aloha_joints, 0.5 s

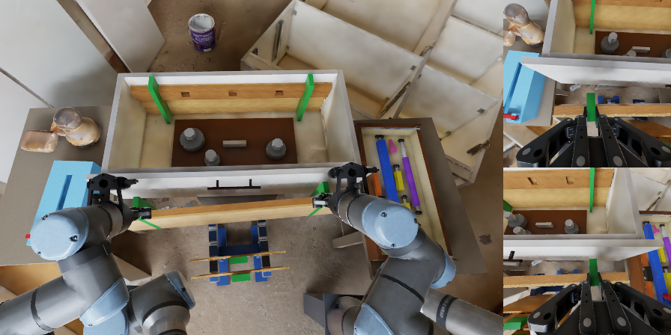R joints -35 -53 -132 -68 73 45, 352 -220 765, 40 6 -91, 12 -99 -1, 18. L joints -62 -39 -134 -80 84 20, 283 312 764, 31 4 -95, 12 -99 0, 18. Camera 148 6 1476, 37 -1 -93, 4 -100 2
[-1.077, -0.679, -2.343, -1.394, 1.461, 0.347, 0.20, -0.618, -0.927, -2.306, -1.181, 1.271, 0.777, 0.20]

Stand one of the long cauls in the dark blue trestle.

[-1.080, -0.670, -2.444, -1.300, 1.462, 0.344, 0.00, -0.619, -0.949, -2.400, -1.072, 1.270, 0.776, 0.00]
